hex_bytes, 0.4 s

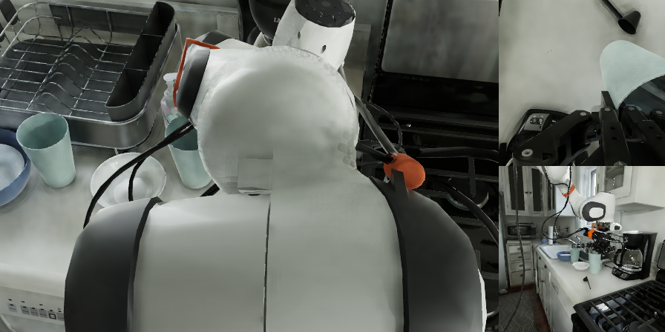R 16 745 631, -17 97 19, -97 -13 -21, 5. Camera 906, -1 77 64, 100 2 0

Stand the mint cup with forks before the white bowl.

80280780B7F77F2807FFF
